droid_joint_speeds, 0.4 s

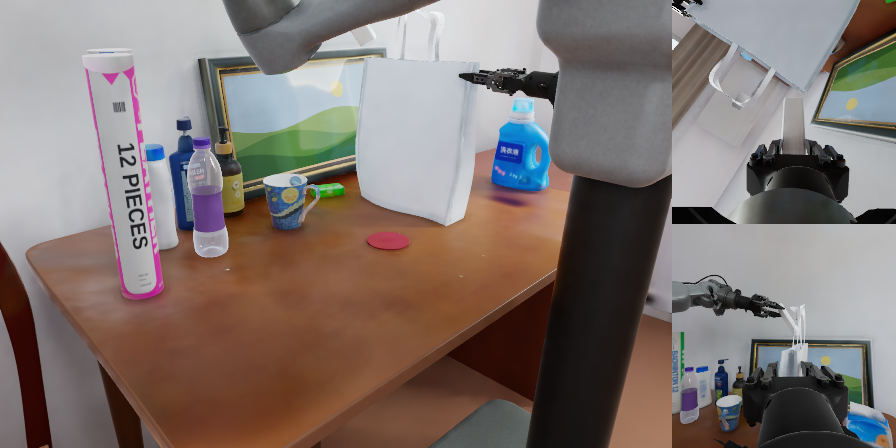R joints 67 -71 -149 136 11 11 -3, 379 -151 321, 95 30 7, 30 -95 2, 41. L joints -6 -57 25 -74 99 -42 -30, 649 -47 457, 27 -93 -25, 79 36 -50, 43. Camera -287 788 446, 70 -61 -38, -66 -75 0

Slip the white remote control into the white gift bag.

[0.00, 0.00, 0.00, 0.00, 0.00, 0.00, 0.00, 0.55, -1.02, -0.48, 1.03, 0.62, 0.79, 0.21, -1.16, 1.00]
